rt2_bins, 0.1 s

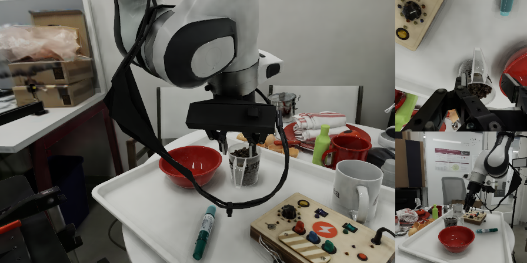R 545 -19 134, 27 18 -95, -53 85 1, 47. Camera 156 -364 403, 58 71 -39, 76 -65 -6

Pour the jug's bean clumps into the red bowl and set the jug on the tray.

0 129 128 126 128 128 128 111
